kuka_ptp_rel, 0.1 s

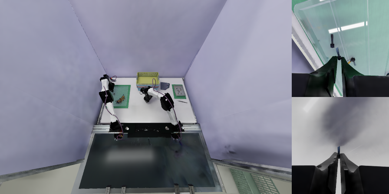R joints 41 130 108 -68 9 82, 316 -6 36, 11 -12 -99, -64 -77 2, 6. L joints 18 151 144 -73 7 30, 487 466 36, 21 -5 -98, -20 -98 1, 7. Camera -169 17 954, 52 -1 -85, -1 -100 1

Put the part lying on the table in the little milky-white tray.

R: GRIP(2.0)
L: PTP_REL {A1 0.00, A2 0.05, A3 0.07, A4 -0.02, A5 0.00, A6 0.00}
L: GRIP(1.2)
